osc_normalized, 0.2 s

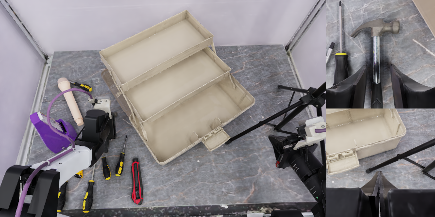R 229 -264 246, 92 22 -31, 24 -97 0, 0. L 373 251 19, 74 0 -68, -1 -100 -2, 31. Camera 28 37 842, 45 0 -89, -3 -100 -1

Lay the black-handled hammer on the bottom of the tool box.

[0.000, 0.000, 0.000, 0.000, 0.000, 0.000, 1.00, 0.000, 0.000, 0.000, -0.009, 0.000, -0.009, 0.44]
